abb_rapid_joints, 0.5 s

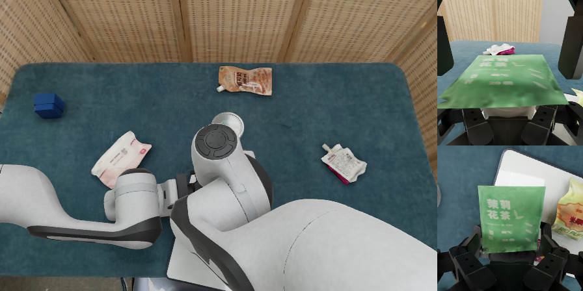R joints 13 4 16 -146 -3 150 69, 395 -27 107, 0 0 -100, -99 -13 0, 85. L joints 57 76 -62 -138 -84 163 140, 398 -67 46, 18 -96 -21, -98 -18 0, 63. Camera 218 -29 865, 37 0 -93, 2 -100 1
T_ROB_R: MoveAbsJ [12.8,4.2,16.4,-146.2,-2.8,150.0,68.9], vmax, fine, tool0;
T_ROB_R: g_MoveTo 84.7;
T_ROB_L: MoveAbsJ [56.7,76.1,-62.2,-138.3,-84.0,163.3,139.8], vmax, fine, tool0;
T_ROB_L: g_MoveTo 62.9;

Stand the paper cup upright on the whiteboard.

T_ROB_R: MoveAbsJ [12.9,0.3,16.7,-145.8,-0.2,145.8,66.9], vmax, fine, tool0;
T_ROB_R: g_MoveTo 85.0;
T_ROB_L: g_MoveTo 63.0;
